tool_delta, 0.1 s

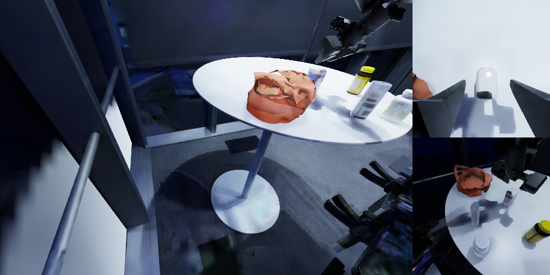R 459 150 676, -24 83 50, 90 0 44, 66. Camera 279, 3 63 77, 100 -4 0

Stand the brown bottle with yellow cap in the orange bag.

R491534491492503510499
